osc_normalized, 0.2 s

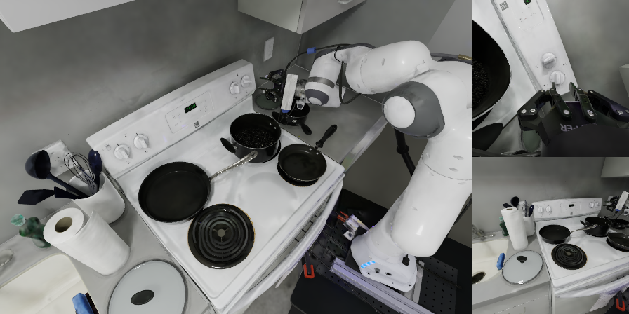R 675 -302 233, 99 4 -16, 16 -47 87, 40. Camera 258 527 832, 35 -53 -77, -83 -56 0

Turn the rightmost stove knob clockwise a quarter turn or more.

[0.001, 0.000, 0.003, 0.000, 0.000, 0.000, 0.09]
